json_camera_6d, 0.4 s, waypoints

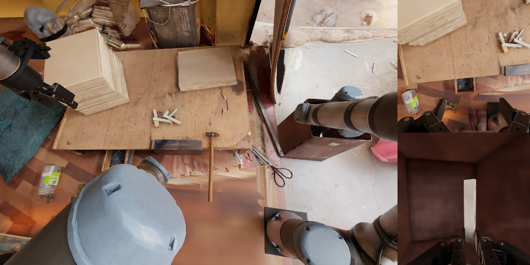R 587 30 876, 4 57 82, -12 82 -57, 18. L -441 -87 539, 7 38 92, 99 8 -11, 88. Camera 767, -7 -37 -93
{"right": {"position": [0.587, 0.030, 0.876], "rotation": [0.992, 0.080, -0.103, -0.124, 0.815, -0.566], "gripper": 0.018}, "left": {"position": [-0.441, -0.087, 0.539], "rotation": [0.117, -0.922, 0.369, 0.991, 0.083, -0.108], "gripper": 0.088}}

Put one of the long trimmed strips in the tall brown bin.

{"right": {"position": [0.591, 0.049, 0.922], "rotation": [0.991, 0.080, -0.103, -0.125, 0.814, -0.567], "gripper": 0.032}, "left": {"position": [-0.442, -0.087, 0.539], "rotation": [0.117, -0.921, 0.370, 0.991, 0.082, -0.109], "gripper": 0.088}}
